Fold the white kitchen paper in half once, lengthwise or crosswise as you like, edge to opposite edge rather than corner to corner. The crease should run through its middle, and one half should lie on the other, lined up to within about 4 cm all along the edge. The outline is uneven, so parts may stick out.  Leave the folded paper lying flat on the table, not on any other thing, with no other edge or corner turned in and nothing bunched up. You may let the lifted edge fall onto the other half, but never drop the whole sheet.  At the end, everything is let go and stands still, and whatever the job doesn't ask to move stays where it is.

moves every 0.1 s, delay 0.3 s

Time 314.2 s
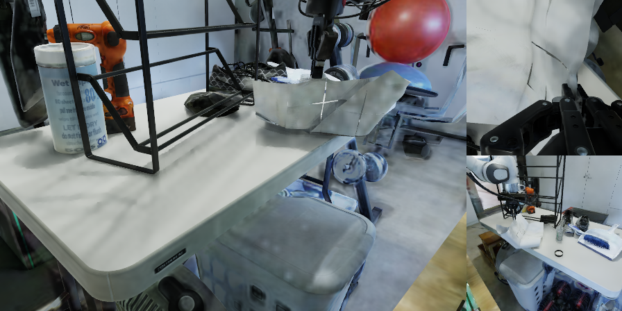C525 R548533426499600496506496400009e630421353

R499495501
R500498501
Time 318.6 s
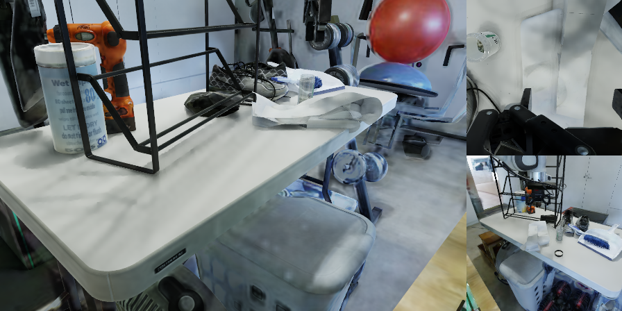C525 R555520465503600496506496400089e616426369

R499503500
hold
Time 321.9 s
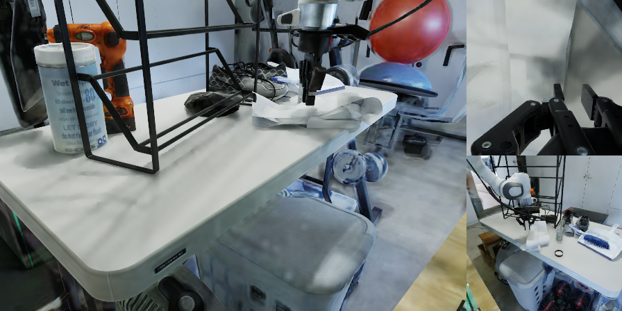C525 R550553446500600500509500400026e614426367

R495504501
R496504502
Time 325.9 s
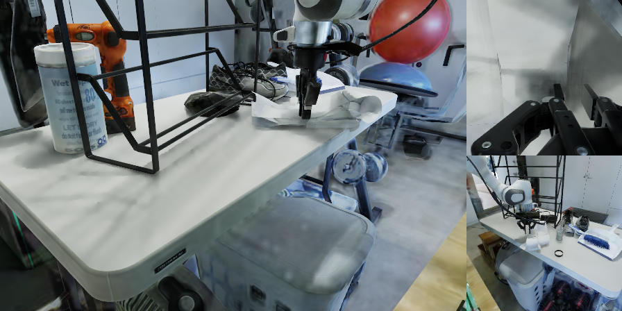C525 R548562445501600498506498400026e608428371

R500500500
hold
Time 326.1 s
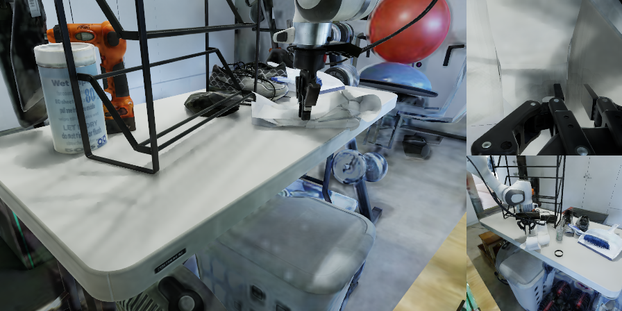C525 R548562445501600498506498400026e608429371

hold
R501501500500500500473
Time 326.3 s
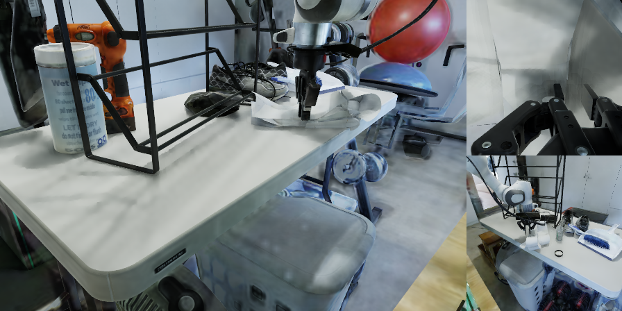C525 R548562445501600498506498400026e608429371

R501501500500500500473
R501501499500500500476
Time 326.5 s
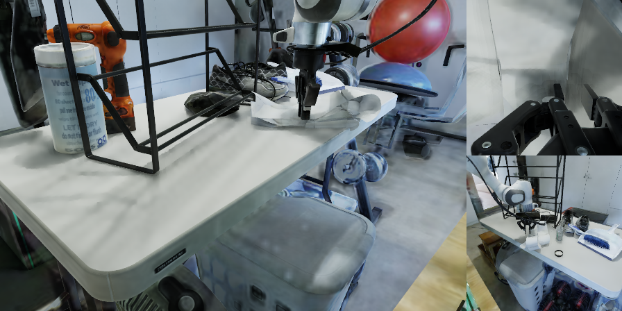C525 R548562445501600498506498400026e608429371

R501502499500500500485
R501502499500500500491
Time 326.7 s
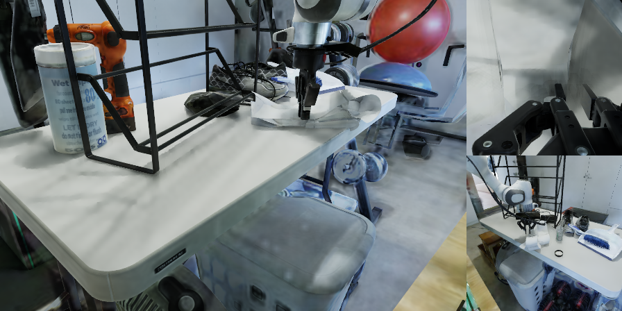C525 R548562445501600498506498400019e608429371

R501502499500500500491
R501502499500500500491
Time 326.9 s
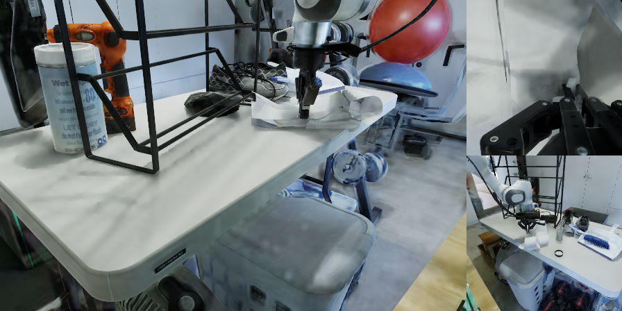C525 R548562446501600498506498400009e608429371

R501502499
R501501499
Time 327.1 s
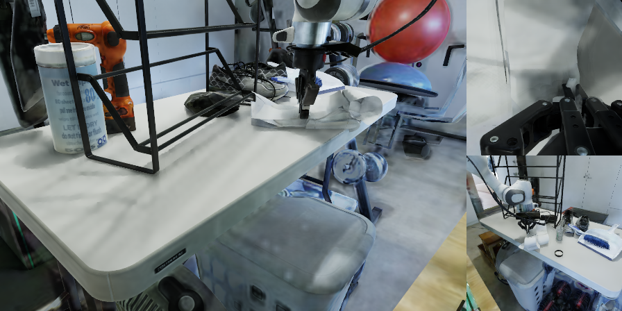C525 R548562445501600498506498400009e608429371

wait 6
R502482498502500500491
R502463496503500501491
R503445501499500501491
R503432506495500500491
R503434522489500499491
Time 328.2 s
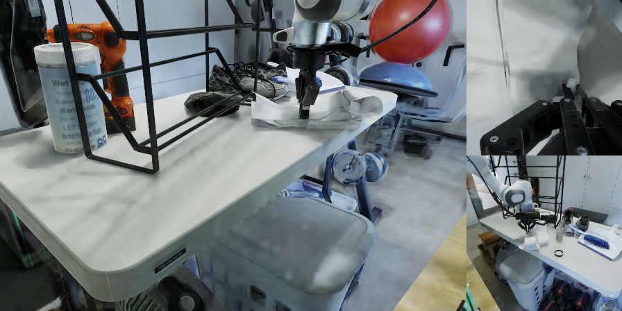C525 R548562445501600498506498400009e609428371

R502442539485500499491
R500464545485499499491
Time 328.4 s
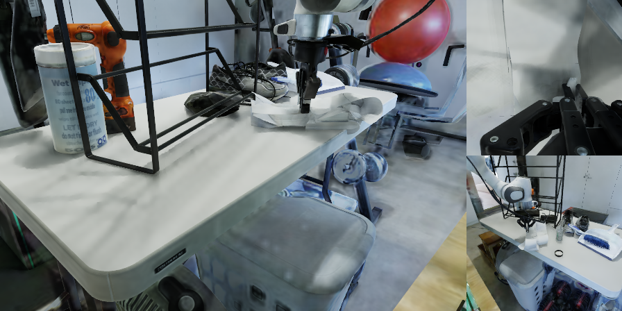C525 R548554444500600496506496400009e612427368

R497484545486499499491
R494500540488499498491
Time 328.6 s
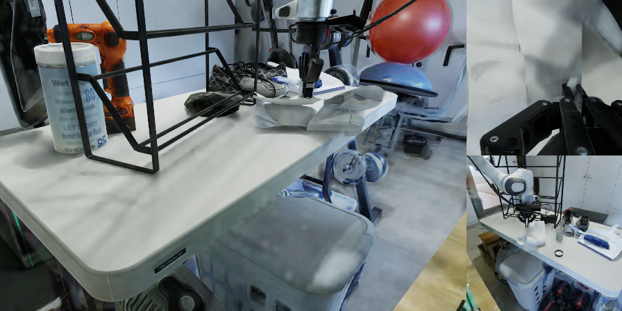C525 R549546446500600491506491401009e614426368

R492506533490499497491
R491504525493499498491
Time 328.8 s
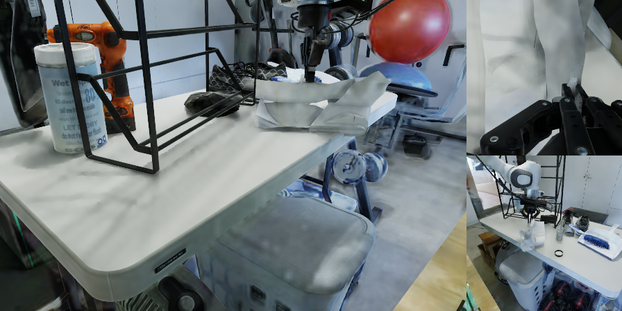C525 R550539451500599483506483402009e613427371

R492501521495499498491
R494498518496499499491
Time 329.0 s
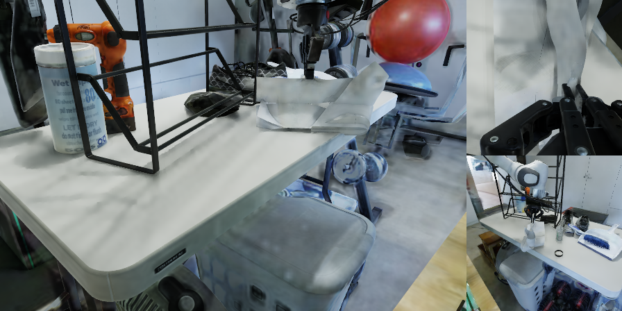C525 R551540456500597476505476403009e609431377

R495496517496499499491
R496497516496499499491
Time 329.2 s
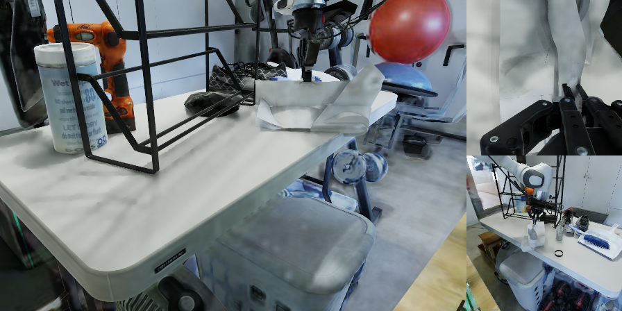C525 R550542459501596473505473404009e606433380

R497498516496499499491
R497499516495499500491
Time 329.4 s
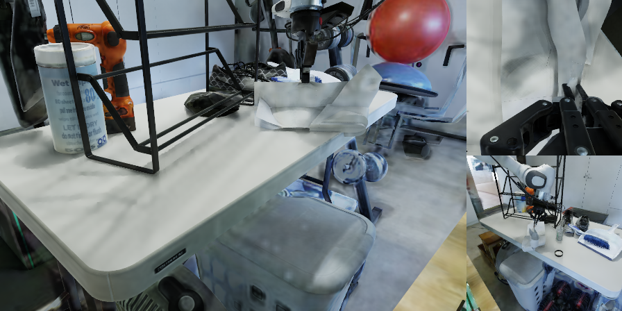C525 R550543460502596471505471404009e605435382

R496498514497500500491
R496496512
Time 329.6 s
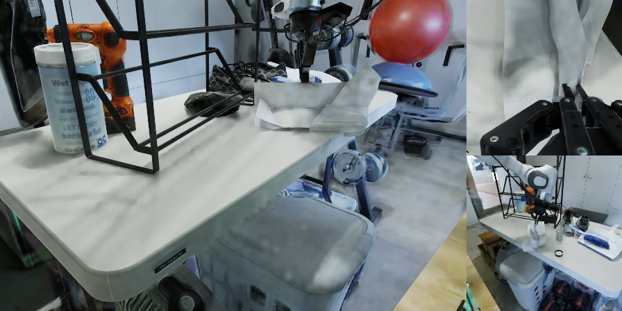C525 R550543461502595469506469405009e603437384

R496495509
R496493506
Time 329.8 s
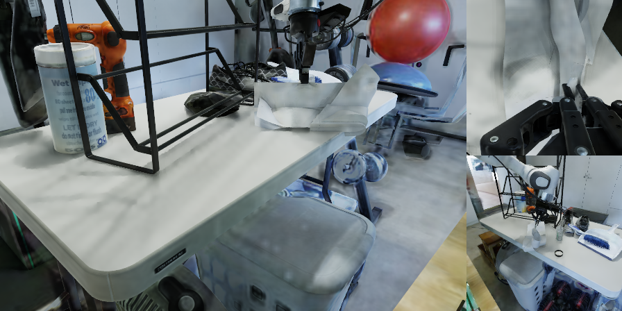C525 R550544462502594467506467406009e603438386

R496493505
R497494505
